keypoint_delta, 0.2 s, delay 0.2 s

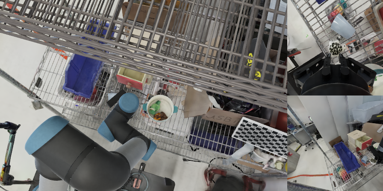R -88 1338 274, -13 99 2, 73 8 68, 26. Camera 1362, 0 96 27, 100 0 0

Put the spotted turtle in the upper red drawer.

R498381519527502496493499454
